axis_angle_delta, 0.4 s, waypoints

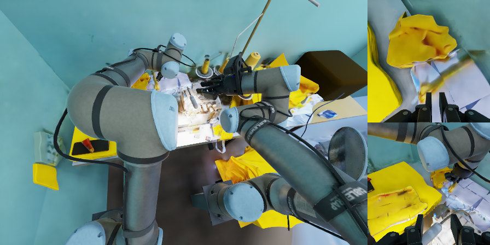R 449 -202 326, 54 63 -56, 76 -65 0, 42. L 740 -43 130, 29 32 -90, 84 -53 9, 14. Camera 69 4 740, 46 -19 -86, -22 -97 10

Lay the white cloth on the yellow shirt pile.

right position: 0.0 0.0 0.0; gripper: 4.2
left position: 1.0 2.7 -1.8; rotation: -0.98 -0.17 -0.06 22.2; gripper: 1.8
